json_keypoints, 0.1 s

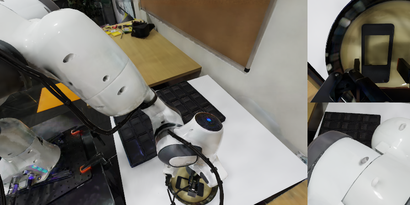R 472 -391 45, -13 -9 -99, 76 63 -16, 63. Camera 304 -496 696, 31 63 -71, 85 -52 -10
{"arm": {"points": [487.6, -379.4, 163.2, 439.9, -417.0, 51.6, 503.2, -364.5, 38.1]}}

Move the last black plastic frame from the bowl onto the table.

{"arm": {"points": [486.5, -381.5, 151.4, 439.2, -419.8, 39.8, 502.5, -367.1, 26.2]}}
